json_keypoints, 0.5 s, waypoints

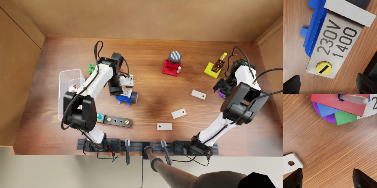R 304 -423 76, -13 -3 -99, -65 -75 11, 58. L 296 183 123, -4 1 -100, -98 -21 4, 62. Camera -37 23 930, 36 2 -93, 4 -100 -1
{"right": {"points": [320.2, -419.0, 194.9, 329.7, -393.4, 71.8, 279.2, -451.8, 80.2]}, "left": {"points": [300.5, 181.2, 243.1, 255.6, 174.0, 124.6, 336.1, 191.6, 121.7]}}

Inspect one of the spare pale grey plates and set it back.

{"right": {"points": [313.6, -336.3, 189.6, 305.5, -323.3, 64.5, 280.3, -393.8, 82.5]}, "left": {"points": [302.6, 181.1, 254.7, 290.5, 140.2, 135.1, 310.8, 221.2, 134.5]}}
